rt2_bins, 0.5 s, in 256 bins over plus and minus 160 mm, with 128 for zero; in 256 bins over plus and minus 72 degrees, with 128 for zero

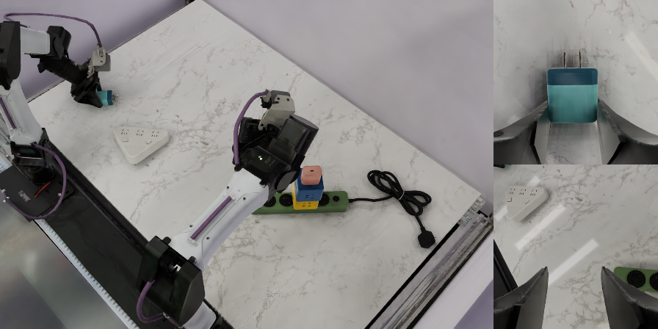R 317 -141 274, 37 81 -46, 77 -54 -33, 50. L 266 417 20, 52 -45 -73, -62 -78 4, 42. Camera -149 -602 1175, 40 40 -83, 71 -70 0

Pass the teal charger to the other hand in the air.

0 84 201 107 158 137 159 108 131 94 176 145 129 110 255
